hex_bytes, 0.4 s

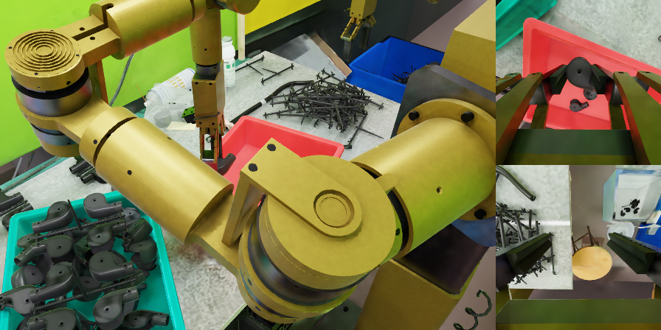R 336 588 1156, 0 100 -2, 64 1 77, 91. L -64 561 607, 0 100 -2, 11 1 99, 39. Camera 670, 0 67 74, 100 -1 0

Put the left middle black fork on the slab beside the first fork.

8008008008008008000008AA8D86207A47D184FFFF
